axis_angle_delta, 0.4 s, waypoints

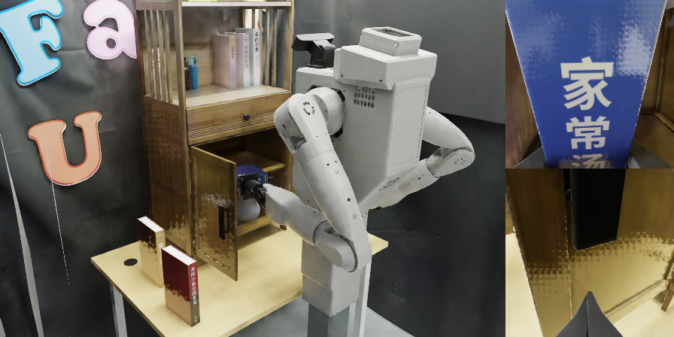R 258 -282 205, 56 82 -8, 82 -57 0, 0. L 407 111 397, 98 -21 -4, -4 1 -100, 36. Camera -914 1177 1067, 71 -61 -34, -65 -76 0

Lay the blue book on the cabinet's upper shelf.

right position: 0.2 -0.2 0.1; rotation: -0.94 -0.15 0.29 0.2
left position: 4.0 -0.5 0.5; rotation: -0.08 -0.29 0.95 8.1; gripper: 0.0
